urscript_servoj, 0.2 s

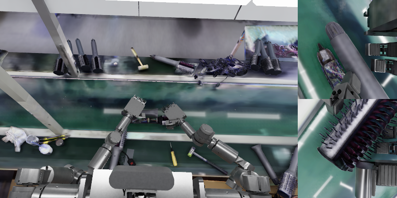R joints -79 76 -145 95 142 27 40, 494 -166 40, -1 -9 -100, -100 -6 2, 84, tips -59 -42 149, -87 -146 147, -51 -145 140, -6 -90 63. L joints -97 -104 -70 70 -57 -1 -96, 528 54 76, -3 4 -100, 100 0 -3, 29, tips -56 89 122, -63 131 123, -32 137 121, -11 105 33. Camera -14 -9 1227, 48 -1 -87, 3 -100 2
servoj([-1.3741, 1.3268, -2.5319, 1.6521, 2.4857, 0.4666, 0.7060]) # right
rq_move(83) # right
set_thumb([-0.059, -0.042, 0.149]) # right
set_index([-0.087, -0.146, 0.147]) # right
set_middle([-0.051, -0.145, 0.140]) # right
set_ring([-0.006, -0.090, 0.063]) # right
servoj([-1.6874, -1.8075, -1.2201, 1.2209, -0.9911, -0.0129, -1.6833]) # left
rq_move(198) # left
set_thumb([-0.056, 0.089, 0.122]) # left
set_index([-0.063, 0.131, 0.123]) # left
set_middle([-0.032, 0.137, 0.121]) # left
set_ring([-0.011, 0.105, 0.033]) # left

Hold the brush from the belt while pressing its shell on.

rq_move(152) # right
set_index([-0.087, -0.147, 0.147]) # right
servoj([-1.7001, -1.7996, -1.2016, 1.2047, -0.9980, 0.0060, -1.6985]) # left
rq_move(202) # left
set_thumb([-0.057, 0.088, 0.123]) # left
set_index([-0.062, 0.130, 0.122]) # left
set_middle([-0.032, 0.136, 0.121]) # left
